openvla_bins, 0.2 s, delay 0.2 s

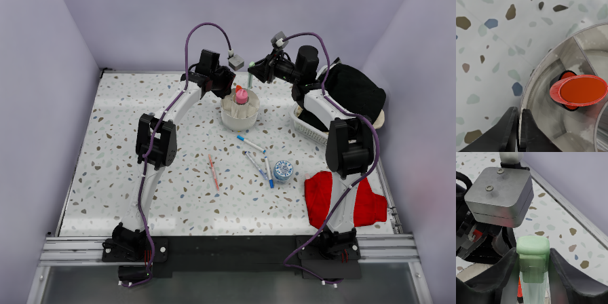R 86 -293 970, -84 -45 29, 54 -70 46, 22. L 3 -238 1091, 58 -17 80, 66 67 -34, 3. Camera 945, 3 -47 -88

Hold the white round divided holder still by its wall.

128 132 137 129 127 128 0 128 128 128 128 128 128 0
